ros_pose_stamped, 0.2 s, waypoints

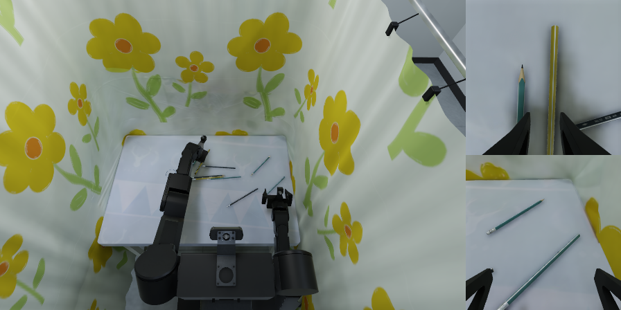R 439 -238 73, 93 -1 -37, -1 -100 -1, 99. L 657 160 38, 28 -11 -95, -38 -93 -1, 27. Camera -105 -10 1269, 54 -1 -84, 0 -100 1
right_pose: {position: {x: 0.4393, y: -0.2382, z: 0.0735}, orientation: {x: 0.827, y: -0.008, z: 0.562, w: 0.001}}
right_gripper: {position: 0.0989}
left_pose: {position: {x: 0.6573, y: 0.1599, z: 0.0376}, orientation: {x: 0.970, y: -0.190, z: 0.151, w: 0.025}}
left_gripper: {position: 0.0275}

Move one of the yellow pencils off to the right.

right_pose: {position: {x: 0.4403, y: -0.2382, z: 0.0757}, orientation: {x: 0.827, y: -0.008, z: 0.562, w: 0.001}}
left_pose: {position: {x: 0.6604, y: 0.1531, z: 0.0391}, orientation: {x: 0.968, y: -0.196, z: 0.153, w: 0.025}}
left_gripper: {position: 0.0285}
